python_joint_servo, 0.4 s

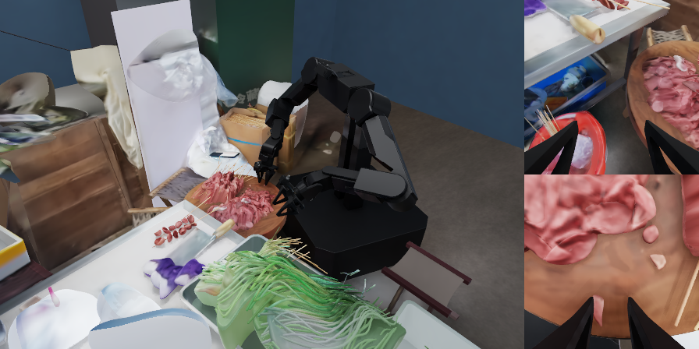R joints -18 39 67 -107 -36 -25 59, 298 -137 19, 28 19 -94, 60 -80 2, 33. L joints 27 -63 -66 125 62 49 -17, 391 265 190, 80 -15 -58, -19 -98 -1, 67. Camera 843 1303 1116, -29 -77 -56, -94 35 0
right.servo_j([-0.319, 0.678, 1.171, -1.876, -0.626, -0.434, 1.024])
right.gripper.move(0.033)
left.servo_j([0.468, -1.106, -1.147, 2.185, 1.090, 0.852, -0.302])
left.gripper.move(0.067)

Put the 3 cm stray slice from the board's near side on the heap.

right.servo_j([-0.315, 0.674, 1.175, -1.926, -0.624, -0.460, 1.092])
right.gripper.move(0.034)
left.gripper.move(0.068)
